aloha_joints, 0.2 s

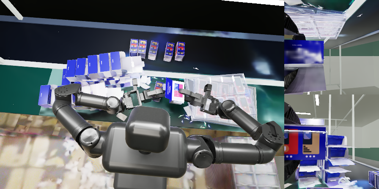R joints 53 -93 -23 -113 -138 38 48, 335 -176 192, 27 96 9, 1 9 -100, 61. L joints 106 128 72 -140 147 -22 -6, 329 -104 194, 33 -94 -7, -1 -8 100, 65. Camera -23 19 1122, 33 2 -94, 9 -100 1
[1.855, 2.226, 1.261, -2.451, 2.564, -0.389, -0.099, 0.69, 0.917, -1.620, -0.395, -1.980, -2.414, 0.656, 0.844, 0.64]

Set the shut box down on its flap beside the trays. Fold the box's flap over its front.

[1.840, 2.149, 1.254, -2.474, 2.571, -0.344, -0.108, 0.55, 0.886, -1.555, -0.416, -1.925, -2.373, 0.740, 0.819, 0.59]
